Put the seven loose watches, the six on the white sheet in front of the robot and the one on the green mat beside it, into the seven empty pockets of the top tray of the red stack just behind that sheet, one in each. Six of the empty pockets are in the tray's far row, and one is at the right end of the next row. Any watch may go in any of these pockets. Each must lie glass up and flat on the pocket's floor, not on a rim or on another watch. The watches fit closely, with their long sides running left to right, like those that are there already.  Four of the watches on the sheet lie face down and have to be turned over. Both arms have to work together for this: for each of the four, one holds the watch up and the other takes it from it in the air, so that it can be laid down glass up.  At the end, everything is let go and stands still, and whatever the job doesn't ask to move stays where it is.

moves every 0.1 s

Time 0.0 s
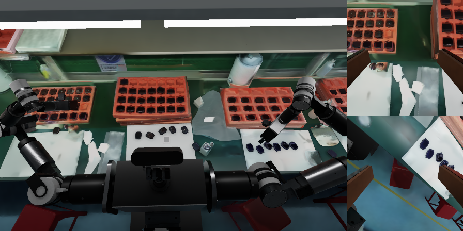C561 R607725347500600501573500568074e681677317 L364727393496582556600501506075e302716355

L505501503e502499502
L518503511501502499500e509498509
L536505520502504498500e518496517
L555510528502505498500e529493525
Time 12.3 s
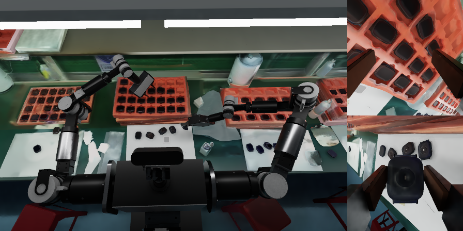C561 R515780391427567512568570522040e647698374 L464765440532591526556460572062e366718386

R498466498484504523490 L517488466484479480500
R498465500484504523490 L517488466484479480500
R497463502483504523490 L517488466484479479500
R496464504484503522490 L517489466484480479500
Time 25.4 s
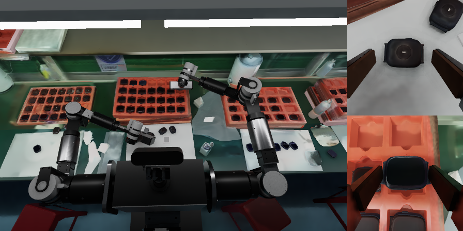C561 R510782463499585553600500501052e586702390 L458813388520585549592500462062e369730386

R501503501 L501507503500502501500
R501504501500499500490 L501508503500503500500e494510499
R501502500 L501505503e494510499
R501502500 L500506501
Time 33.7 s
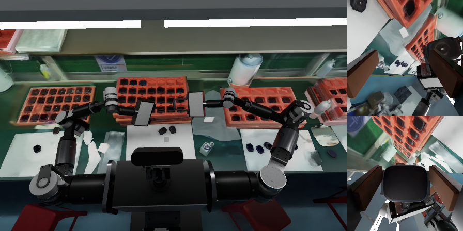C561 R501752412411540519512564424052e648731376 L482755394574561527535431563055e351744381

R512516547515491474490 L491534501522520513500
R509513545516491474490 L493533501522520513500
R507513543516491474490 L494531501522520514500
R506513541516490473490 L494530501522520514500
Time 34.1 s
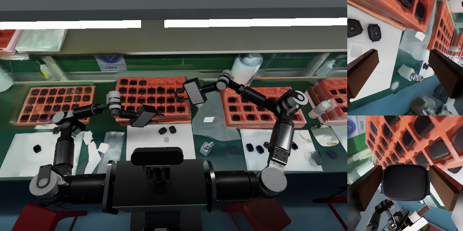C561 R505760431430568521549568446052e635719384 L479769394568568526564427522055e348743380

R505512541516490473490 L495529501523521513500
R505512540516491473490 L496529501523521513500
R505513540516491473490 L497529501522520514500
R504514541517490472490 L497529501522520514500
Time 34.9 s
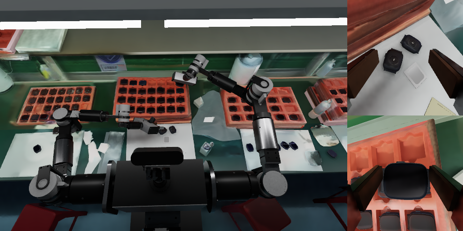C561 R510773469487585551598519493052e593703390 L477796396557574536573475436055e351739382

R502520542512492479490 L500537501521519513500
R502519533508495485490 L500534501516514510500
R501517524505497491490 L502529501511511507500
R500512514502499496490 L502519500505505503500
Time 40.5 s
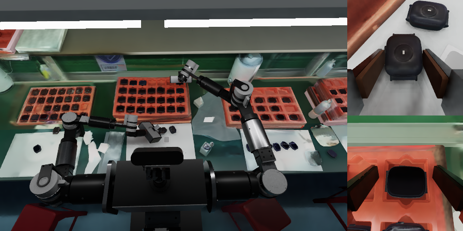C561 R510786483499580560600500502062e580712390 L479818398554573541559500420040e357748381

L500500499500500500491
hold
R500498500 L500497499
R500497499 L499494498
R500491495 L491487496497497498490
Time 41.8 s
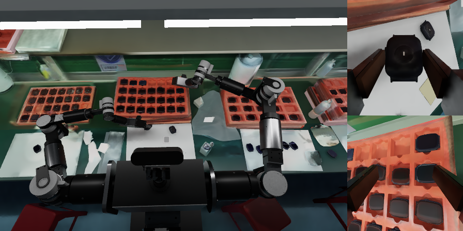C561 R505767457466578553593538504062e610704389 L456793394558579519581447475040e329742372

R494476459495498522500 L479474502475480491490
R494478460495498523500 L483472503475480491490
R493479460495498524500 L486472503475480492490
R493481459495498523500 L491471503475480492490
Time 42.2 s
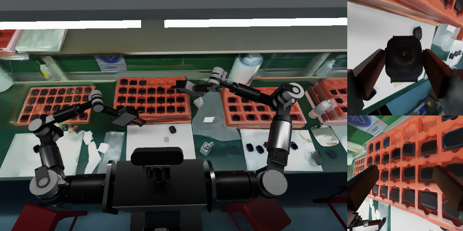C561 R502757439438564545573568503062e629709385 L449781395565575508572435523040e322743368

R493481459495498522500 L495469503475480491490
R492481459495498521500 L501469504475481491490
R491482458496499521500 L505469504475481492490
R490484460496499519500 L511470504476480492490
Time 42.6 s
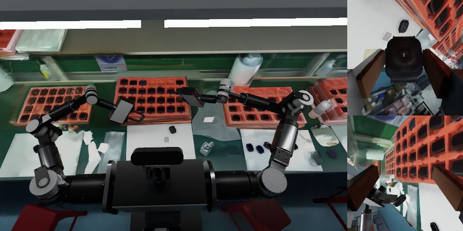C561 R498748421420544539548588498062e641718381 L451767397574567502549444566040e320742367

R489485461497498516500 L516472504476480491490
R489488466498498512500 L521474503475481491490
R488490470498499510500 L524474503475481492490
R488493478498500507500 L529475503475481492490
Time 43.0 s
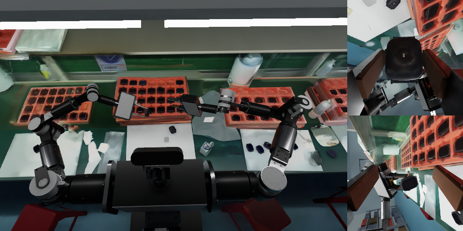C561 R493743407412531537531595495062e644726379 L460755399583556502517470594040e323740369

R489497484499499504500e493506504 L532477503475481492490
R492499491e494499504 L535479503477482492490
R495500496 L537480503479483493490
R497500499 L532485502485488495490
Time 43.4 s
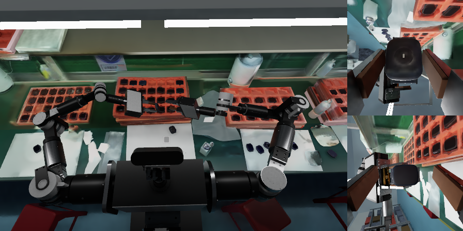C561 R490742403411529536529596495062e641727380 L475746401588547508489503599040e330736374

L527489501490493496490
L518493501495497498490
L509497500
Re500493501 L504499500
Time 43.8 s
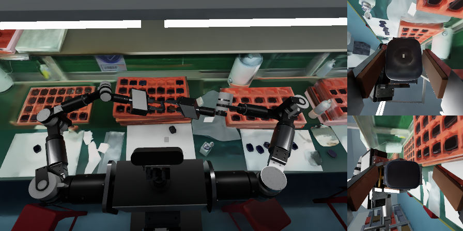C561 R490742403411529536529596495062e641727381 L482743402589545509485510598040e335733377

Re500493501
hold
hold
hold
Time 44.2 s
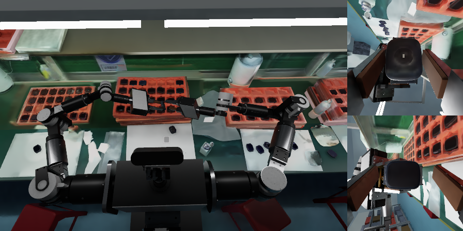C561 R490742403411529536529596495062e641726381 L482743402589545509485510598040e336733377

hold
hold
hold
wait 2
R497500500
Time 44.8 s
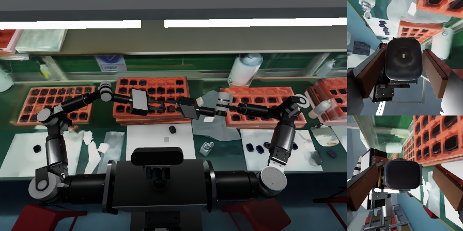C561 R490742403411529536529596495062e641726381 L482743402589545509485510598040e336733377

R493500501
R490501501
R489502501499500500500
R491502500
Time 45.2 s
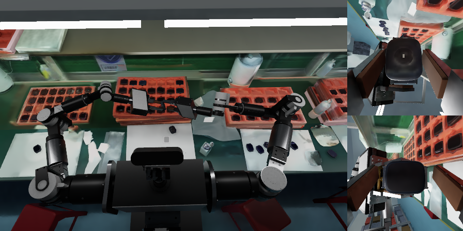C561 R486743404411529536529595494062e637727383 L482743402589545509485510598040e336733377

R494501499
R497500499500500500480e497494502
R499500500500500500480e499494501
R500500501500500500490
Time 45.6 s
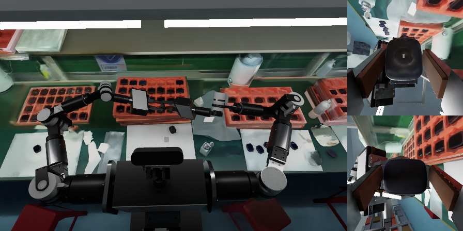C561 R485743404411529536529595494052e636726383 L482743402589545509485510598040e336733377

R500500500500500500490
R500500500500500500490
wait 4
L500500500500500500515
L500500500500500500515
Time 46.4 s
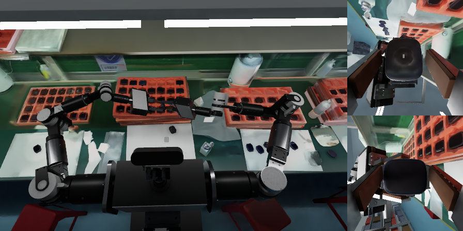C561 R485743404411529536529595494052e636726383 L482743402589545509485510598051e336733377

L500500500500500500506
hold
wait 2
R504499501 L497502499
R507499502 L494503498
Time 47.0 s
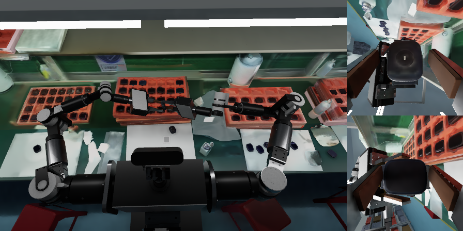C561 R486743404411529535529596494052e637724383 L481744401589545509485510598054e335732377

R517500509501501497490 L487510492499499503510
R525502515502501494490 L482517487498498507510
R532507528503502488490 L479528479496497515500
R536513539504503484490 L477536472494496521500
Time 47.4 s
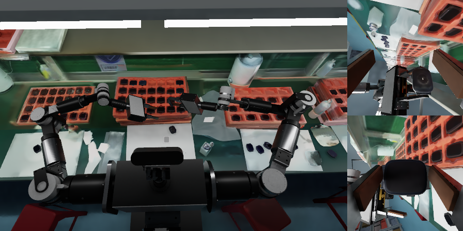C561 R497746413417540538542591497052e642714380 L473754393580560509479513597063e333725376

R532517548506504479490 L478538468492495526500
R528522554507504474490e482461504 L479541466490494531500
R518523556508504471490e464465512 L482540466491494532500
R511525558509505470490 L484538467491495532500
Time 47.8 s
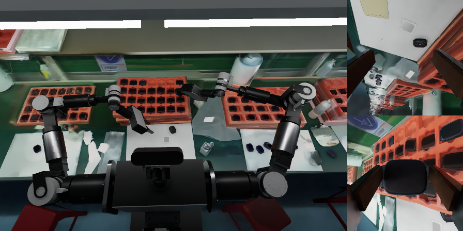C561 R507756438441564550574567503052e633699381 L464773378544590502463515592063e348706381

R500527557508504470490 L485539468490495533500
R494528557508504469490 L486539468490494533500
R486528555508504471490 L487541466490494532500
R480529552507503473490 L486543465490494532500
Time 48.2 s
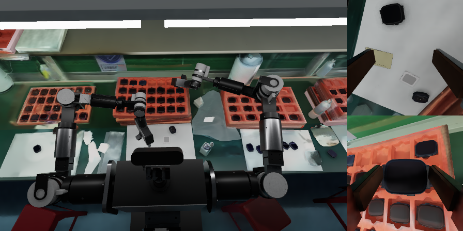C561 R505768463477575562596527503052e600696388 L458790364496599487449509585063e378699384

R476530546506503477490 L487543467491495528500
R475529541505503481490 L488542468492496524500
R479526530503502487490 L490535475494497517500
R482523521502501491490 L493529482497498511500
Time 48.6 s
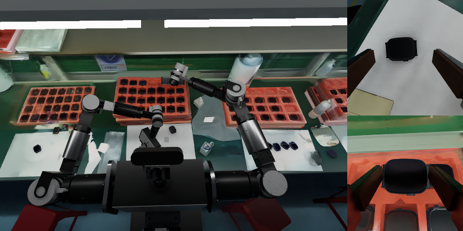C561 R496779479498573568600502501052e570705388 L453806352467591476442501582063e399708383

R491516513501500496490 L496518490499499505500
R495510504 L498510496
R500504502 L499504499e497509502
Re499506500 Le498508501
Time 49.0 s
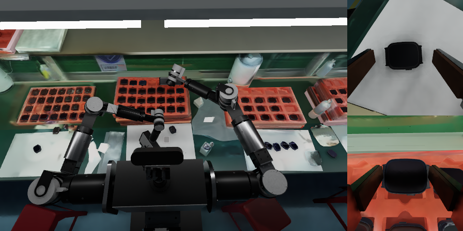C561 R494783481499573568600500501052e564709386 L452810350464590475442500582063e402712383

Re500505500
hold
hold
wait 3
R500501500 L498504499500499500500
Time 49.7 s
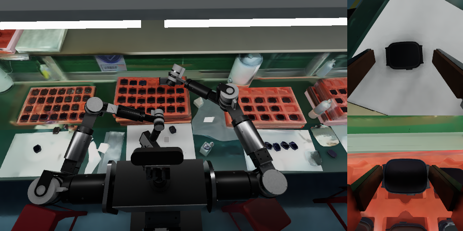C561 R494783481499573568600500501052e565710387 L452811350465590475442500581063e401713383

R500501499 L497507498500498500500
R500502498500499500490 L496508497500498500500
R500502499500498500490 L496508498500498500500
R501502499 L496508498499497500500
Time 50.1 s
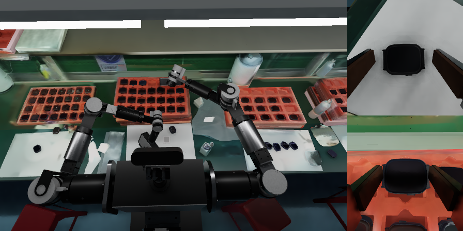C561 R494784481498573568600500503052e566711387 L451814349466590474439500579063e400715383

R501502499 L498506498e495512502
R500502499e503508502 L499507499e497512501
R500503499e504510502 L499509499
R499503499 L499506499
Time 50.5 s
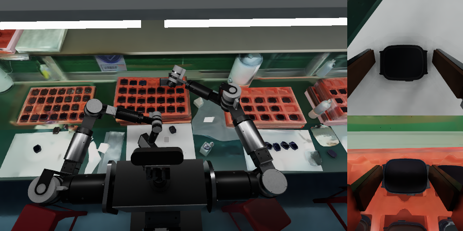C561 R494785480498573568600500503052e567713388 L450817349466590473438500578063e399719384

R500503500 L500503500
R500504500 L500504500
R500503500 L500503500
R500503500
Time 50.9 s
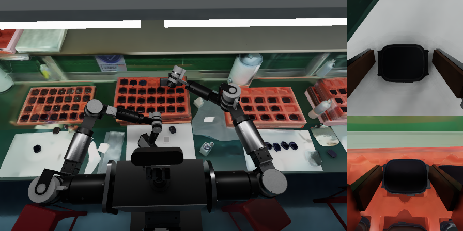C561 R494785481498573568600500503052e567713388 L450818349466590473438500578063e399720384

R500502500 Le498507501
Re502505501 Le498507501
Re503505501
hold
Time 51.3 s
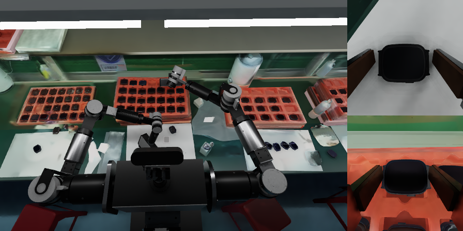C561 R494785481498573568600500503052e567715388 L450818349466590473438500578063e398721384

hold
hold
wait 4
R500500499
R500498499
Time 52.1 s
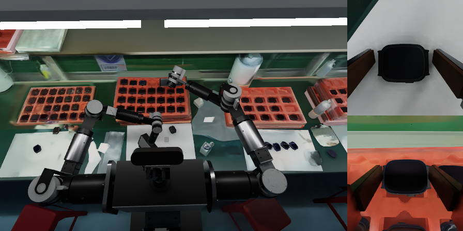C561 R494785481498573568600500503052e567715388 L450818349466590473438500578063e398721384

R500496499
R500495500
R499498501500501500490
R499500501500502500490
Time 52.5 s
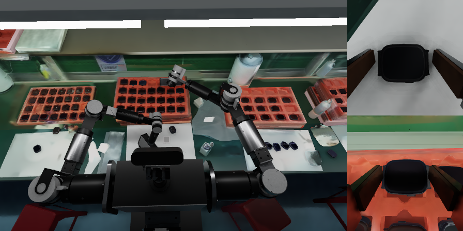C561 R494784481499573568600500502052e566714388 L450818349466590473438500578063e398721384

R499502500
R500504499e501509501
R500504499e501510501
R500505500
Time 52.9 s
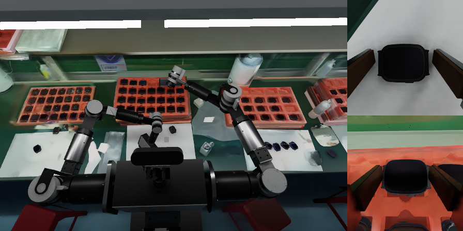C561 R494785481499573568600500501052e566716388 L450818349466590473438500578063e398721384

R500503500
R500502500
hold
hold
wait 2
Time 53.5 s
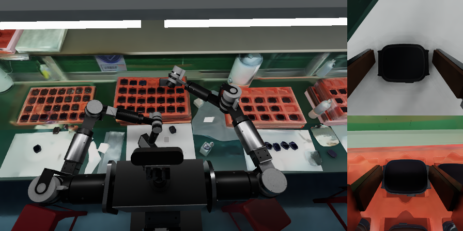C561 R494786481499573568600500501052e566717388 L450818349466590473438500578063e398721384

R500501500500500500514 L500500500500500500478
R500501500500500500510 L500500500500500500478
L500500500500500500490
L500500500500500500490
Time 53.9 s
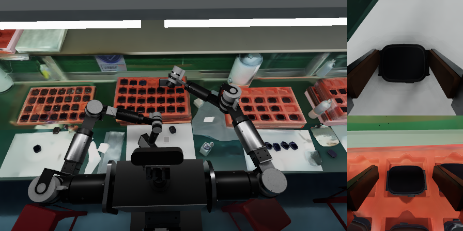C561 R493786481499573568600500501062e566717388 L450818349466590473438500578052e398721384

L500500500500500500490
hold
R501497499 L499496500
R501494498 L499493500
R504488490500499500493 L493484503501502500490
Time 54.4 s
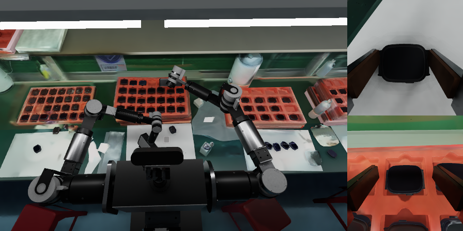C561 R494785479499573568600500502060e568715388 L449816349466590473438500579052e397719384

R507482481500498500493 L486477505501504501490
R512479469499496500500 L478469512500509501490
R515479460499494500500 L472463518500514501490
R518480452498492499500 L470460529501518501490
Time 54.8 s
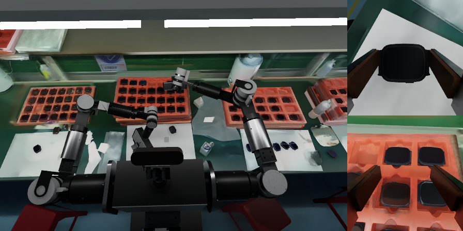C561 R499777464494575566600500509056e583707390 L439802355460589480453499588052e390709385

R517482446498490499500 L470460537502521502490
R517486444498489500500 L475463544502523502490
R517489442497489500500 L480466549502525502490
R514494441497489499500 L487471555502527503490
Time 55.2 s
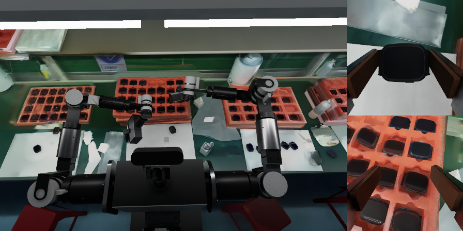C561 R506772439484578561597499526056e601698389 L428786375452588498489496599052e384697383

R512498440498489499500 L492474558502528503490
R509505440498490500500 L499479560502529503490
R505510442498492500500 L504483560501529503490
R498521446499495500500 L509487559501530503490
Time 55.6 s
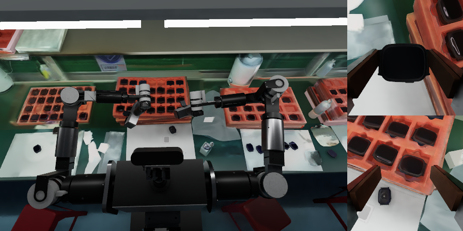C561 R510775413477579556592500538056e606696388 L428778401453586522534494594052e382691382

R493530448 L513489562502531503490
R485542459 L516492561502530503490
R479550472 L518495560502529503490
R480550485 L520497558502529503490
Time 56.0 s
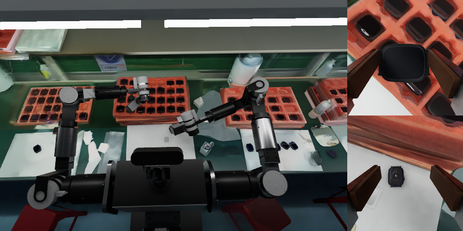C561 R504793398476579556592500539056e594706391 L435775428466583544573494568052e382690381

R481548496 L522499557501528503490
R486540501 L524502557501527503490
R491532503 L526504556502526503490
R495520503 L527507555501523502490
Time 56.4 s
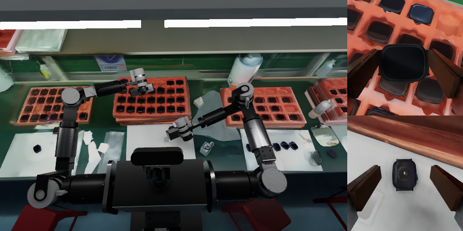C561 R498809399476579556592500539056e587718392 L446776454483581557595497532052e382695383

R498511501 L528509554501522502490
R499504501 L527511549501518502490
L525512545501515502490
L520513534500511501490
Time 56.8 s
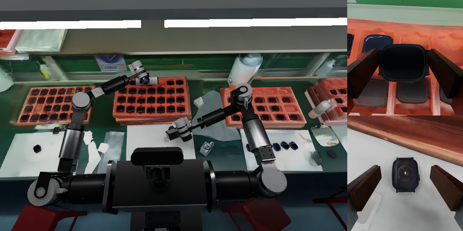C561 R498810399476579556592500539056e586719392 L456780475497580561600500506052e389706384

L516513525500507501490
L510509515500503501490
L504507507
L502504503
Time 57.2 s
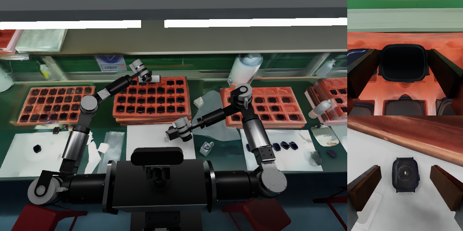C561 R498810399476579556592500539056e586719392 L459783481499580561600500502052e395712384

hold
hold
hold
R499504502 L500501500
R498507504500499500500 L500503500
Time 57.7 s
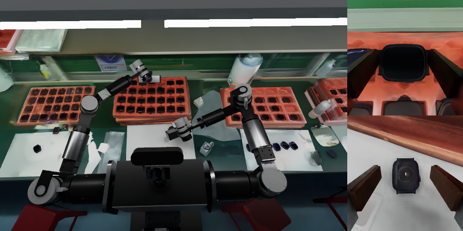C561 R498811400476579556592500540056e586720392 L460784481499580561600500502052e395712384

R499505502 L500502500
R500506502 L500502500
R499508503 L500502500
R499509503 L500503500
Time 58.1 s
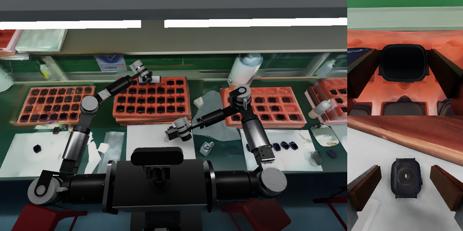C561 R497814401476579556592500540056e586722392 L460785481499580560600501502052e395713384

R499506502499499499500 L500502500
R500506501 L500503500
R501508500 L500503500
R501506500 L500502500
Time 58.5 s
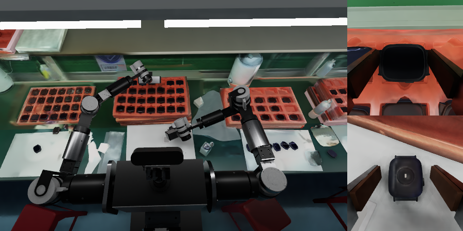C561 R497817401476580555591500541056e586724392 L460786481499580560600501502052e396713384

R500504500 L500502500
R500505500 L500502500
R500503499e502508500
Re502506500
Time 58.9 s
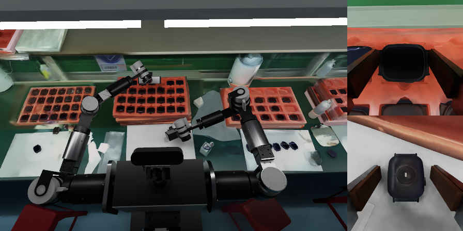C561 R497818401476580555591499541056e586725392 L460786481499580560600501502052e396714384

hold
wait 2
L501501500
hold
R500500500500500500474 L500501500500500499514
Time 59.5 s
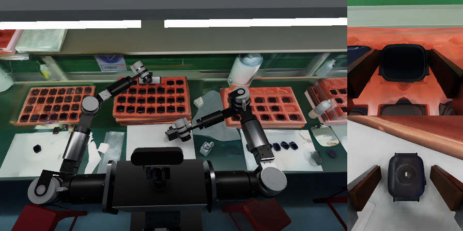C561 R497818401476580555591500541048e586726392 L460787481499580561600500502055e396714384

R500500500500500500474 L500500500500500499510
R500500500500500500490
R500500500500500500491
R500500500500500500491
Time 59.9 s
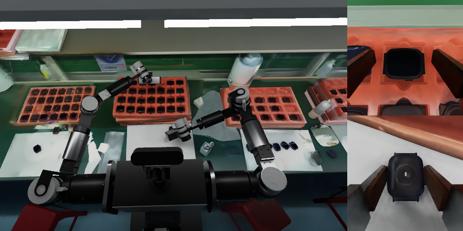C561 R497818401476580555591500541040e586726392 L460787481499580561600500502062e395713384

R500500500500500500491
hold
R500498500 L500497499
R500496499 L500493498
R500490496500500502490 L500486490498497497500
R500484494 L501480482495495494500
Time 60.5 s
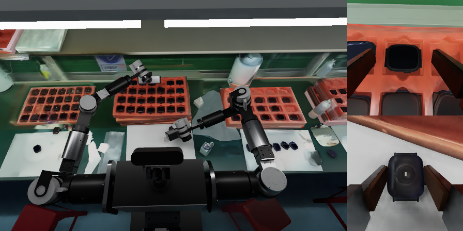C561 R497815400475580555591501541040e588724392 L460783478500581558600497505062e393711384

R500476493497501507490 L503477472490490488500
R499470492495502511490 L504476464486485483500
R500464494493503516490 L504478462484483480500
R499459494492503520490 L504480462482482478500
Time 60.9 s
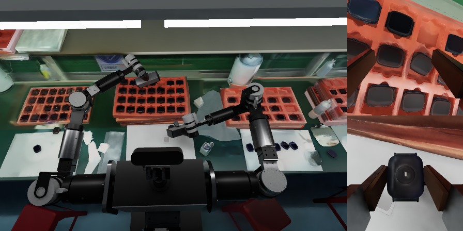C561 R496802396460578548590523538040e601720392 L462773462512590541592474530062e383706385

R502459498491504521490 L504483465482482478500
R501458499490504523490 L504484466482482478500
R501460502490504524490 L503486467482482478500
R501462504490504524490 L503487468482481478500
